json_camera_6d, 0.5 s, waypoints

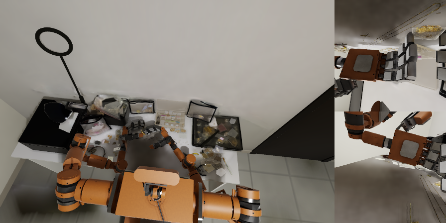R -123 237 1327, -78 58 -23, 32 5 -95, 112, tips -128 -32 146, -221 -158 111, -198 -190 109, -170 -216 95. L -193 164 1351, 99 6 -12, 12 -8 99, 114, tips -132 42 141, -207 170 112, -182 201 109, -154 225 96. Camera 1356, 2 -53 -85
{"right": {"position": [-0.123, 0.237, 1.327], "rotation": [0.534, 0.816, 0.222, 0.316, 0.051, -0.947], "gripper": 0.112, "thumb": [-0.128, -0.032, 0.146], "index": [-0.221, -0.158, 0.111], "middle": [-0.198, -0.190, 0.109], "ring": [-0.170, -0.216, 0.095]}, "left": {"position": [-0.193, 0.164, 1.351], "rotation": [-0.052, 0.995, 0.082, 0.120, -0.075, 0.990], "gripper": 0.114, "thumb": [-0.132, 0.042, 0.141], "index": [-0.207, 0.170, 0.112], "middle": [-0.182, 0.201, 0.109], "ring": [-0.154, 0.225, 0.096]}}

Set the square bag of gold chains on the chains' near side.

{"right": {"position": [-0.124, 0.237, 1.327], "rotation": [0.545, 0.809, 0.220, 0.309, 0.050, -0.950], "gripper": 0.112, "thumb": [-0.128, -0.034, 0.146], "index": [-0.221, -0.158, 0.112], "middle": [-0.198, -0.190, 0.110], "ring": [-0.170, -0.216, 0.095]}, "left": {"position": [-0.190, 0.163, 1.343], "rotation": [-0.062, 0.995, 0.075, 0.122, -0.067, 0.990], "gripper": 0.113, "thumb": [-0.131, 0.042, 0.141], "index": [-0.208, 0.171, 0.111], "middle": [-0.183, 0.201, 0.109], "ring": [-0.154, 0.225, 0.096]}}
